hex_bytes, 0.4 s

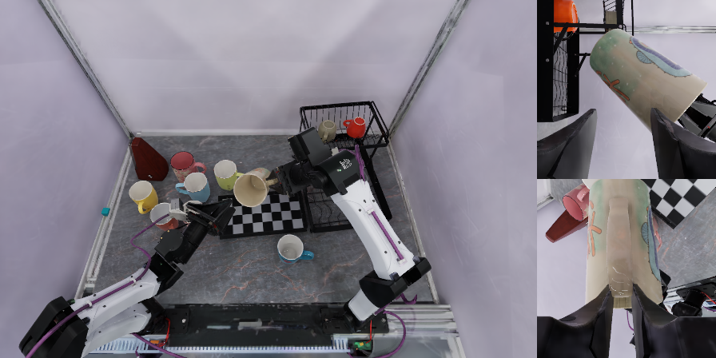R 13 648 399, -36 81 46, 36 57 -74, 18. L -117 741 370, 49 -3 87, -5 -100 -1, 50. Camera 981, 0 85 53, 100 0 0

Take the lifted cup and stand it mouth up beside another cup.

9357558E38258ED961FFE849867861B179C792F566
